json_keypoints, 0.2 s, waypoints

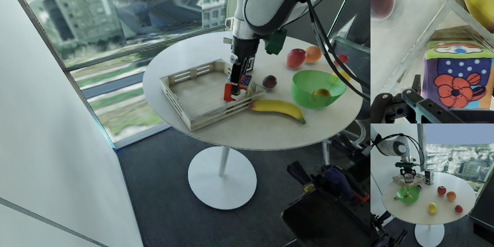R 576 143 67, 0 1 -100, -59 81 1, 88. Camera 162 535 449, 63 -26 -73, -45 -89 -7
{"arm": {"points": [576.3, 142.3, 187.1, 608.3, 99.4, 66.9, 544.3, 186.6, 67.4]}}

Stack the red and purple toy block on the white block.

{"arm": {"points": [575.6, 141.8, 179.0, 607.5, 98.9, 58.8, 543.6, 186.1, 59.3]}}
